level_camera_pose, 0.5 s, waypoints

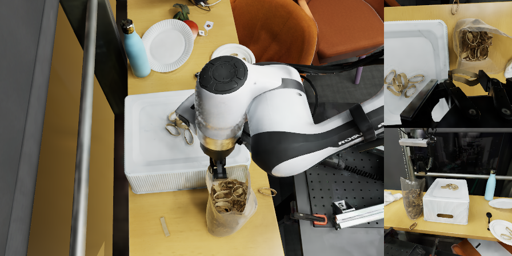R 51 706 253, 3 100 -4, 6 -4 -100, 52. Camera 985, -1 90 44, 100 1 0
R513677313503600496506496400052

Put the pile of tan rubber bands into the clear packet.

R520683301501600499534499406012
